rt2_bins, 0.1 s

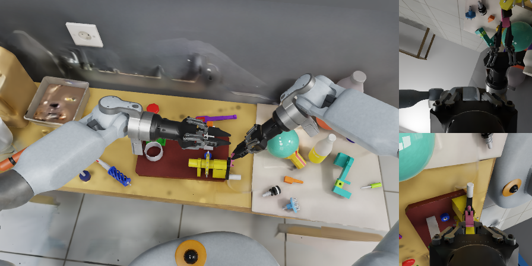R 429 -192 115, -11 72 -69, -87 26 42, 16. L 414 -150 277, -35 -93 -9, 89 -30 -36, 28. Camera 84 -4 991, 45 -10 -89, -23 -97 0

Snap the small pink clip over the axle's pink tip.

0 128 128 127 128 128 128 255 128 128 128 128 128 128 184
